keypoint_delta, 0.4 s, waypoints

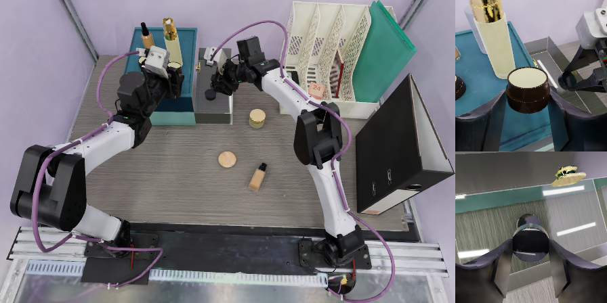R -24 718 662, -77 54 35, 24 -27 93, 44. L -151 604 592, 36 4 93, 93 3 -36, 45. Camera 834, 1 88 48, 100 -1 0

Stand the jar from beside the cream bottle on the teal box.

R479533507513488547492511464 L492534524433505526516509489
